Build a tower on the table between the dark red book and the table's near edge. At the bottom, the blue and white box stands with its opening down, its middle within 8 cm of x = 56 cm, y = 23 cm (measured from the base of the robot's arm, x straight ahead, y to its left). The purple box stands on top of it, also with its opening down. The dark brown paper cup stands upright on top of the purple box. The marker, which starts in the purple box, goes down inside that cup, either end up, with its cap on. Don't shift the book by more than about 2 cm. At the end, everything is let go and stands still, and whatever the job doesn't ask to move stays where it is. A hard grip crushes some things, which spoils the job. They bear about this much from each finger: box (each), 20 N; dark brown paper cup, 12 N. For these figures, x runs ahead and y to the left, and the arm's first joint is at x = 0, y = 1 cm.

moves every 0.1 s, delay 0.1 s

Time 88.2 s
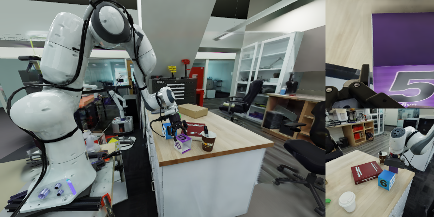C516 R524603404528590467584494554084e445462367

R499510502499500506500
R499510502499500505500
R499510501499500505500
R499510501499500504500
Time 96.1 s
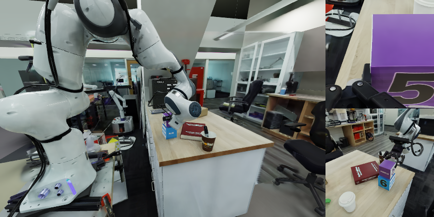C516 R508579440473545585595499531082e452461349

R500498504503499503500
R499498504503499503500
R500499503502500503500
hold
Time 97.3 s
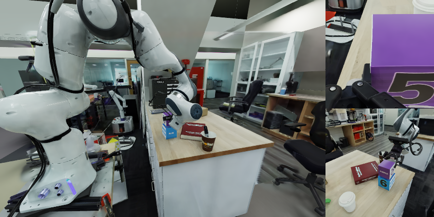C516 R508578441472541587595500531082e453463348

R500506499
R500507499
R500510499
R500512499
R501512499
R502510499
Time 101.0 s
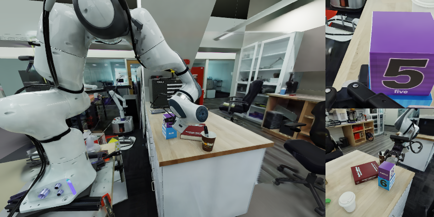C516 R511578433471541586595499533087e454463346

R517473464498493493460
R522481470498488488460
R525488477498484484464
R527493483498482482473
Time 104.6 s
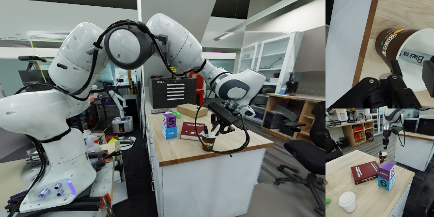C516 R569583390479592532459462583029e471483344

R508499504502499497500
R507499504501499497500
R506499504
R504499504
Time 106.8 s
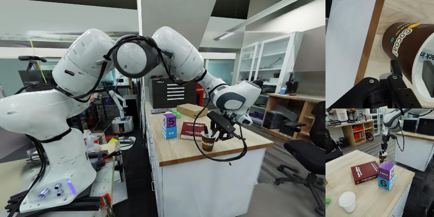C516 R571595393481592534457462582029e474488345

R495505500500500500479
R495502499500500500479
R495500499500500500482
R495500499500500500492
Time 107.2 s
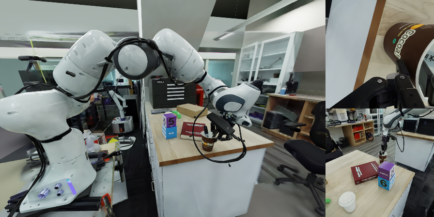C516 R571597394481592534457462582013e475489345

R495500499
R495500499
R495499499
R496498499
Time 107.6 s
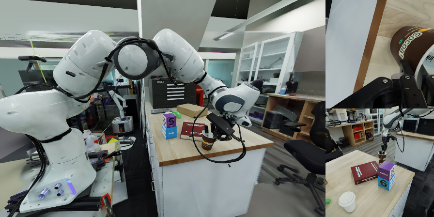C516 R571597394481592534457462582009e475489345

R497497499
R497496499
R498496499
R499497498
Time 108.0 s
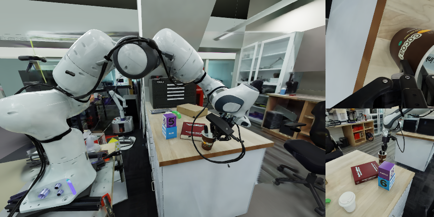C516 R570597394481592533457462582009e475489345

R499498498
hold
hold
hold
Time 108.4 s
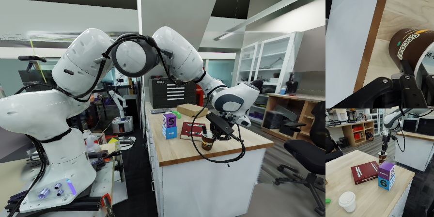C516 R569596393481592534457462582009e474488345

hold
hold
hold
hold
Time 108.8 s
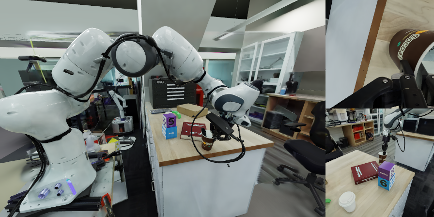C516 R569597393481592534457462582009e474488345

hold
hold
hold
hold
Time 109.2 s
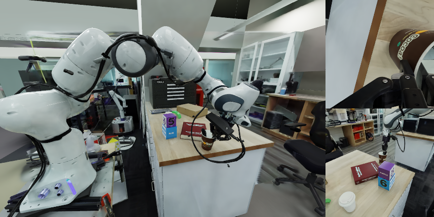C516 R569597393481592534457462582009e474488345

R499501506
R497501510
R494498514
R492496516
R491487515495500498500
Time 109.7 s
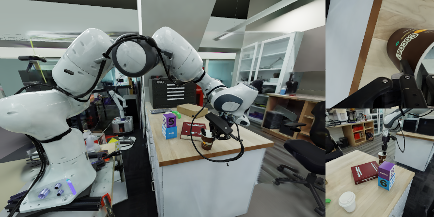C516 R569597395481592534457461581009e474487345

R492478512491501497500
R493471508487502495500
R494467502484502494500
R495476497486502495500
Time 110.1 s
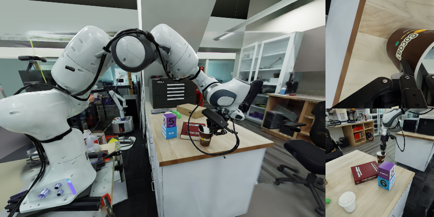C516 R568592400484594530455466582009e471484348

R496486494490502497500
R497495492493502498500
R499501490495502499500
R499503491496502500500
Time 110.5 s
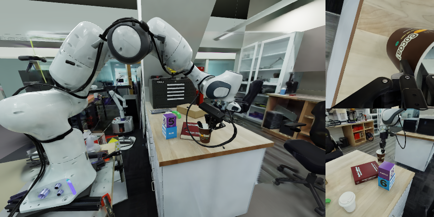C516 R567586401488596523453473584009e468479351

R500501494496502500500
R500499497497502500500
R500498499
R500498500
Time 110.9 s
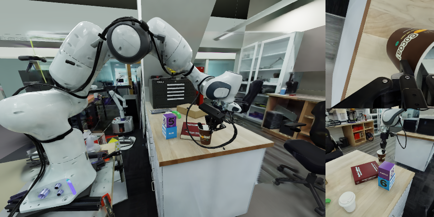C516 R567587399488597521455476586009e468479351

hold
hold
hold
hold
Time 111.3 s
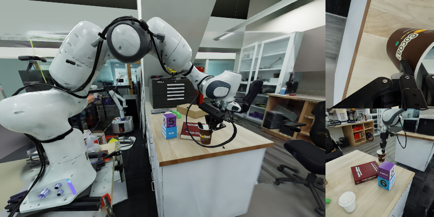C516 R567587399488597520455477586009e467478351

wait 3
R495488504
R490475507
R481455513
R473440517
R467429520
R463425520
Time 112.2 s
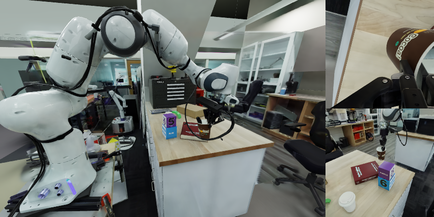C516 R564576402490598519455478586009e463472352

R461427521502500503500
R459430522503500503500
R457447523503500503500
R456462525503500503500
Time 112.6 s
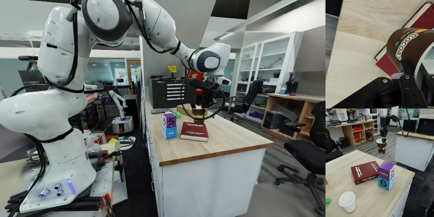C516 R555554408489598519454478586009e452462352

R455475526502500503500
R466486520502501503500
R465493521502501503500
R463496523503501502500
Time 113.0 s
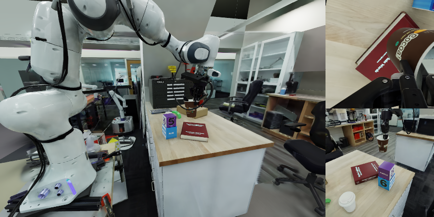C516 R544546415488597520455477586009e444457353

R459498527503500502500
R468498523
R467497525
R466497526503501500500
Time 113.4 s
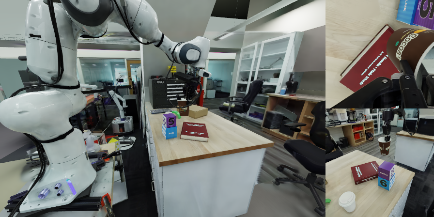C516 R533546420486597520455476586009e438454354

R462497529503501500500
R470497524503501500500
R471496524503501500500
R473496523504502500500
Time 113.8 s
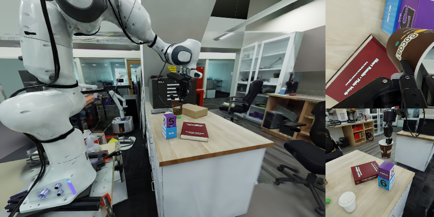C516 R523546427485597520455476586009e432451355

R474496523504502500500
R476496521503501500500
R479496519503501500500
R487496515503501499500
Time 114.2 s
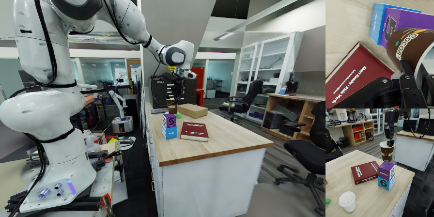C516 R515546432485597520455475586009e428450355

R491499513504501500500
R495502511505501501500
R496504511506501502500
R497505511506501503500
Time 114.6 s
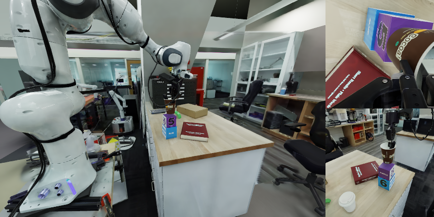C516 R512547433484596521456474586009e426449355

R497505511506500503500
R498505511506499502500
R500504511506499502500
R502502511506498501500
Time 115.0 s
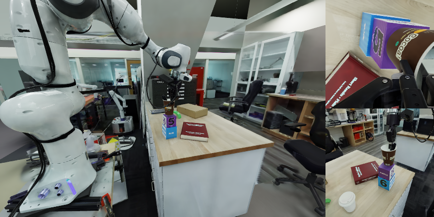C516 R510549434482596523459471586009e426449355

R503500510505498501500
R505499510505498500500
R505498509505498500500
R505498509505498500500
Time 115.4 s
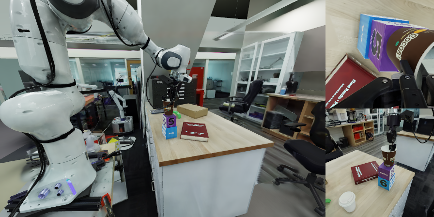C516 R509550434481595525459470586009e426449355

R505499508504499500500
R504500506
R503500504
R502499503
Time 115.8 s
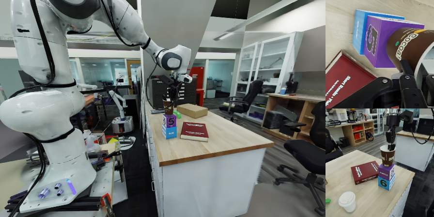C516 R510550436481594528458467585009e426449355

R502498502
R502498502
R501498501
hold
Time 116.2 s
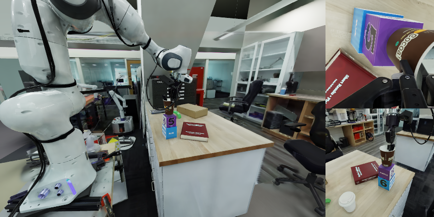C516 R511550436482594528458466584009e427449355

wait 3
R498503497
R497506495
R497506495
R496508495
R495510494
